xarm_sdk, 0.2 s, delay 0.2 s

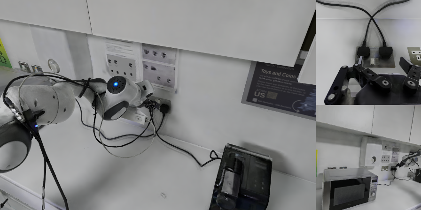R 734 -116 248, 70 0 -71, -1 100 0, 88. Camera -54 -546 880, 74 36 -57, 44 -90 0
arm.set_servo_cartesian([733.8, -115.7, 247.7, -180.0, 44.7, -179.6])
arm.set_gripper_position(850)

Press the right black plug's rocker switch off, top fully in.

arm.set_servo_cartesian([754.6, -121.9, 243.9, -180.0, 44.8, -179.2])
arm.set_gripper_position(333)
